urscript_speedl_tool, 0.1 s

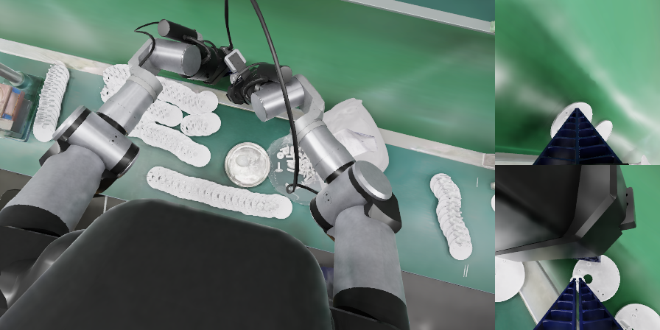R -31 832 366, -43 75 50, 77 1 64, 5. L -35 849 411, 46 82 32, 68 -57 46, 0. Camera 859, 0 99 14, 100 0 0

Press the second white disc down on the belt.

speedl(in_tool([0.000, 0.000, 0.000, 0.00, 0.00, 0.00]), a=5) # right
rq_move(255) # right
speedl(in_tool([0.000, 0.000, 0.000, 0.00, 0.00, 0.00]), a=5) # left
rq_move(255) # left
